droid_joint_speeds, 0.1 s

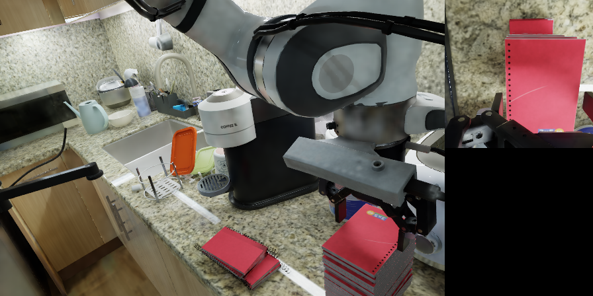R joints -4 32 -12 -104 8 135 -22, 629 -161 156, 0 0 -100, -2 100 0, 88. Camera 302 -333 498, 48 76 -43, 77 -60 -20

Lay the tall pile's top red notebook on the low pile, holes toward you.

[-0.01, 0.03, 0.01, 0.06, 0.00, -0.03, 0.00, 0.25]
